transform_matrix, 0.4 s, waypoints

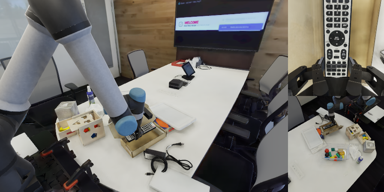R 509 -67 80, 5 22 -98, -24 -95 -22, 47. Camera 67 -512 636, 69 56 -45, 62 -78 -3
matrix: 0.970 -0.236 0.051 0.509 -0.242 -0.946 0.216 -0.067 -0.002 -0.222 -0.975 0.080; gripper: 0.047

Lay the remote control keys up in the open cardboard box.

matrix: 0.973 -0.223 0.053 0.509 -0.229 -0.951 0.210 -0.068 0.004 -0.216 -0.976 0.056; gripper: 0.007
